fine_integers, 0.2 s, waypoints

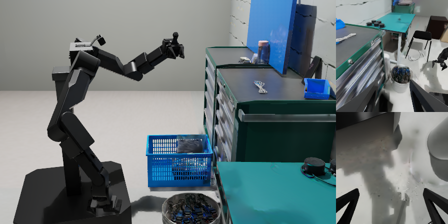R 158 -520 -459, 11 33 -94, 95 -31 0, 99. L 639 18 123, 11 -94 -31, -99 -12 0, 48. Base. Camera 115 -1872 509, 22 91 -34, 97 -24 0
15824,-52036,-45881,-23536,-17033,-4196,9926,63877,1830,12316,15362,-13669,11166,4826,0,0,0

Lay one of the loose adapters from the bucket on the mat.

15821,-52038,-45882,-23536,-17030,-4181,9926,63876,1831,12315,15358,-13673,11171,4774,882,-426,118
